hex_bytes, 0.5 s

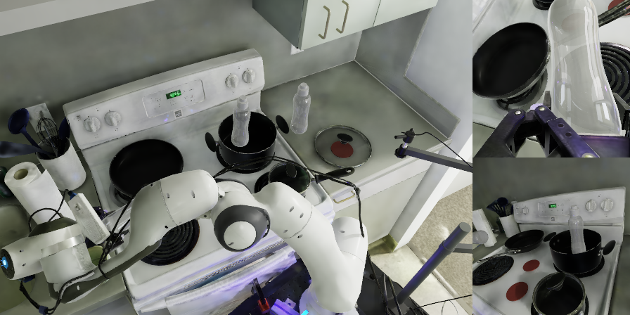R -347 986 581, 44 61 66, 61 35 -72, 67. Camera 1147, 0 76 65, 100 0 0

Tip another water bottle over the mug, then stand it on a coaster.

76880C7B67FC88676EB00
